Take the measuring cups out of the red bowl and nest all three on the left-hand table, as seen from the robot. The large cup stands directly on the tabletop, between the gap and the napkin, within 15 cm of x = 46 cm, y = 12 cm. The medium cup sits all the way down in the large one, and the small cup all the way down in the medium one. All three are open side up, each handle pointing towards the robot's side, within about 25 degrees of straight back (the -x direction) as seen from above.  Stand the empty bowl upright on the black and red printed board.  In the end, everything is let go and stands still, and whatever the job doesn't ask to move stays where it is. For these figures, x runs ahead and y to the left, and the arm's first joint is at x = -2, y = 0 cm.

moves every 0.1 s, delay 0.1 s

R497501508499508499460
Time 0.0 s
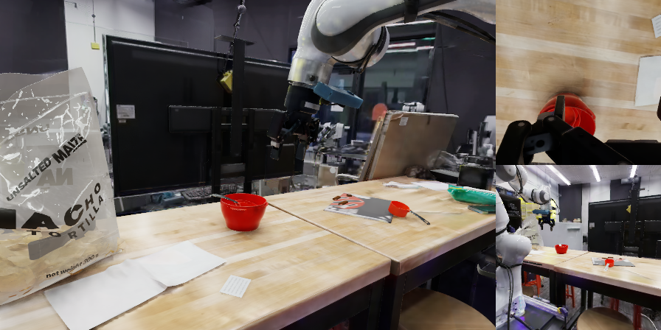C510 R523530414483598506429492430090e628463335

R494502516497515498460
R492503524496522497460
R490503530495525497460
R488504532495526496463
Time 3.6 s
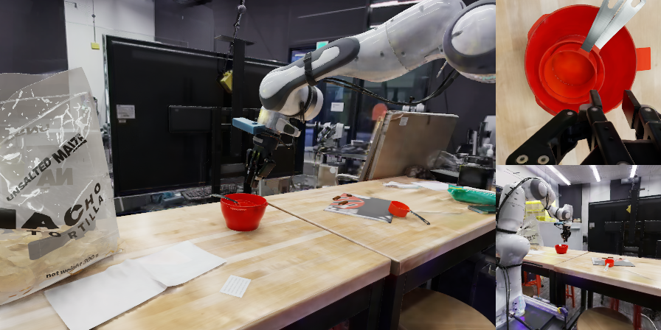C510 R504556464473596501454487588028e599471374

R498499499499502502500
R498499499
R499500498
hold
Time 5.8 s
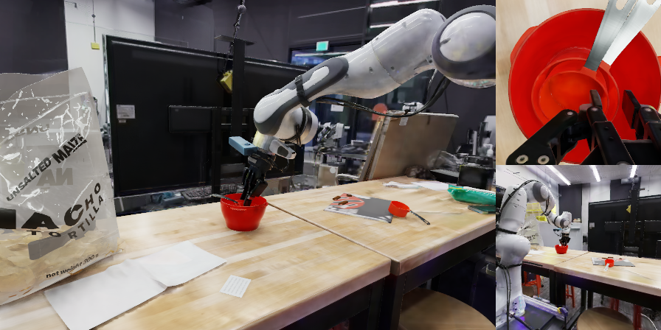C510 R499571462469595502464487592028e595473376

R494509502
R495507502
R496504502
R496503501
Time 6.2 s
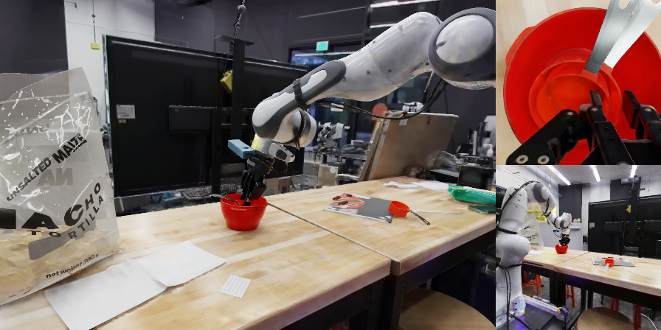C510 R499573462469595502464487592028e595473377

R496502501
R496502501
R496501501
R497500502
R497499502
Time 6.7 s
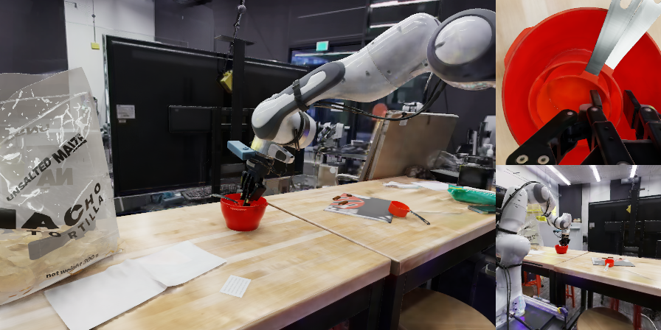C510 R498574462469595501464487592028e594474377

R497499501
R498499501
hold
hold
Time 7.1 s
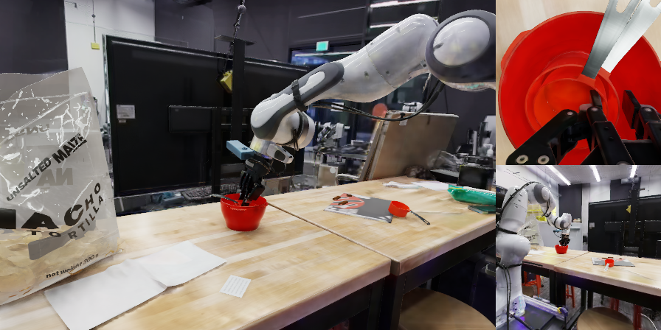C510 R497573463469595502463487592028e594474378

hold
hold
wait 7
R501500498499500500472
R501500498499500500472
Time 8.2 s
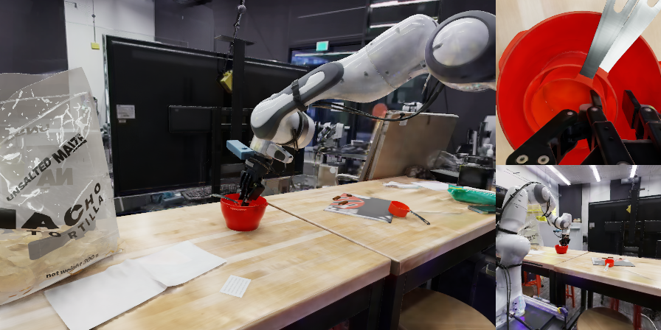C510 R497573463469595501464487592025e594474378

R501500499500500500475
R501500500500500500486
R500500500500500500491
R500500500500500500491
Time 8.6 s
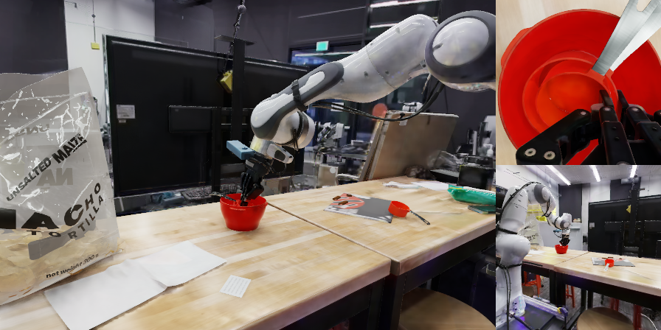C510 R497573463469595501464487592009e594474378

R500500500500500500491
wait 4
R500486500
R500473500
R500455500
R502441499
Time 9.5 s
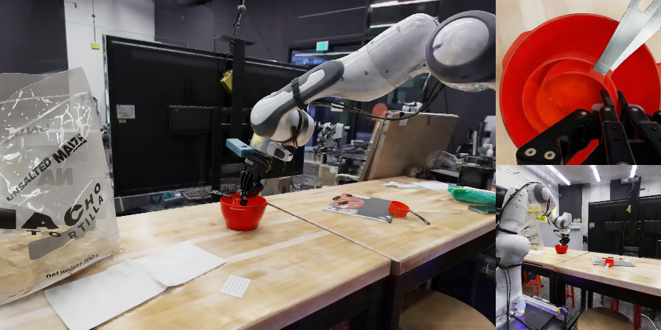C510 R497569463469595500463488592008e595473377

R504434499
R505432499
R506452500
R506473502
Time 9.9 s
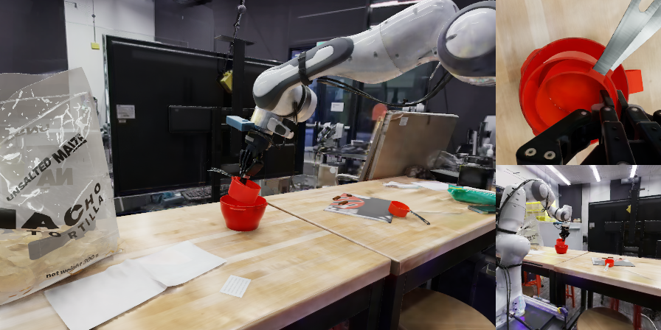C510 R496551462467594499463488592008e597471374

R507491503
R506500504
R506501504
R506500504
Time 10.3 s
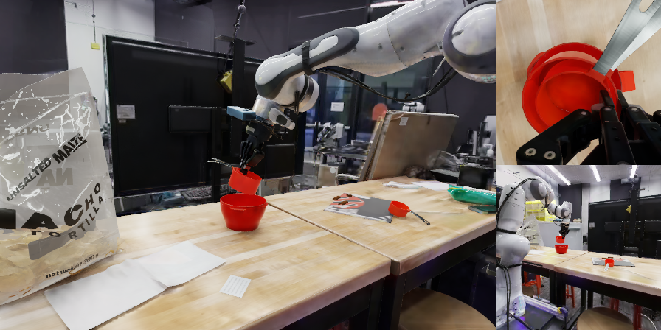C510 R496548462467595500463488592008e598471373

R505500503
R503500502
hold
hold
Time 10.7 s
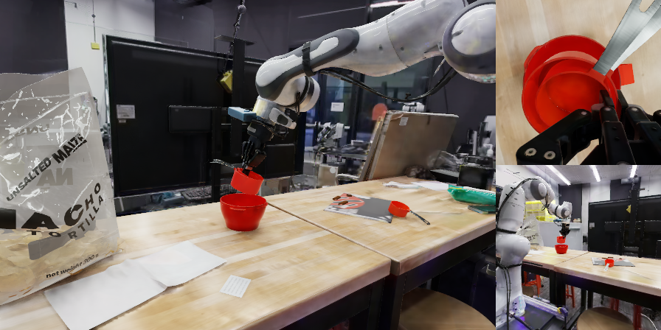C510 R498549463469595501464487592008e598471373

R499499498
R499499498
hold
hold
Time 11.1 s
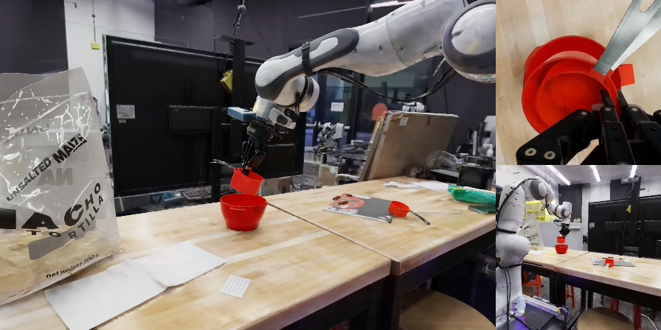C510 R497549463469595501464487592008e598471373

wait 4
R505499494500492499492
R509500489500484498492
R513500484500477497492
R515500483500473497492
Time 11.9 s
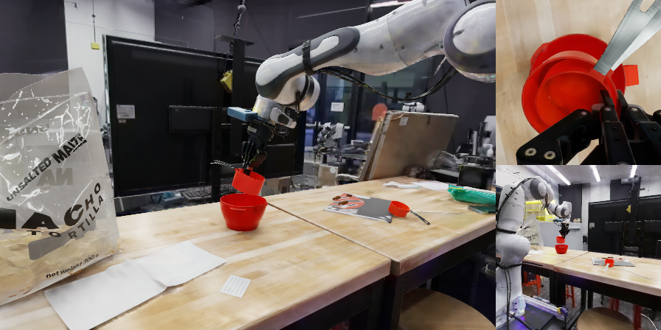C510 R499549460471596498454488588008e598470373

R517500483500472498492
R517500483500471498492
R517501482500471498492
R516502481500470498492
